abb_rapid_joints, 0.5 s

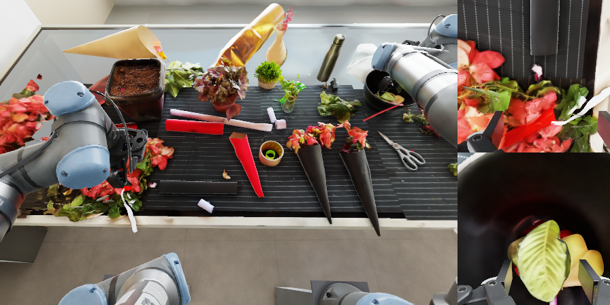R joints -103 -134 -67 -57 88 -24, 760 -627 86, 19 -8 -98, 16 -98 11, 68. L joints -67 -72 -132 -66 90 112, 354 315 143, 0 0 -100, -100 -1 0, 88. Camera 74 9 744, 50 2 -86, 3 -100 -1
T_ROB_R: MoveAbsJ [-103.1,-134.3,-67.1,-57.1,88.4,-24.1], vmax, fine, tool0;
T_ROB_R: g_MoveTo 67.5;
T_ROB_L: MoveAbsJ [-66.5,-72.2,-131.6,-66.4,89.7,111.8], vmax, fine, tool0;
T_ROB_L: g_MoveTo 87.6;

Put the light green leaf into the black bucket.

T_ROB_R: MoveAbsJ [-103.4,-125.7,-69.8,-62.5,88.1,-24.5], vmax, fine, tool0;
T_ROB_R: g_MoveTo 77.2;
T_ROB_L: g_MoveTo 87.5;
